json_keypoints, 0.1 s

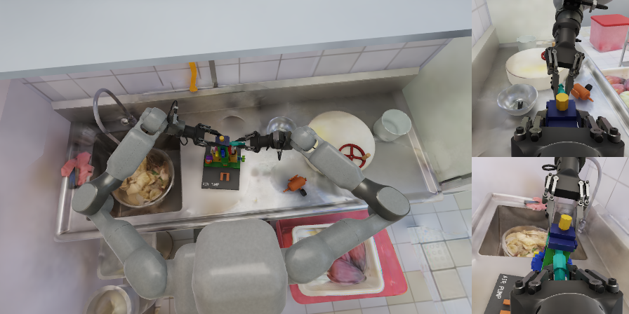R 494 -69 289, 21 85 -49, 97 -12 22, 21. L 505 -3 322, -12 -85 -51, -99 15 -1, 45. Camera 75 -44 1285, 34 -2 -94, -10 -100 -2
{"right": {"points": [468.4, -170.4, 347.5, 474.4, -66.6, 284.2, 513.9, -71.3, 293.3]}, "left": {"points": [519.4, 99.5, 382.4, 472.5, 1.9, 321.3, 536.7, -7.7, 321.9]}}

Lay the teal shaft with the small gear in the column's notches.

{"right": {"points": [468.0, -170.3, 347.5, 468.3, -65.8, 282.7, 520.8, -72.5, 294.7]}, "left": {"points": [522.3, 100.6, 383.8, 465.5, 4.0, 322.0, 553.1, -7.9, 323.5]}}
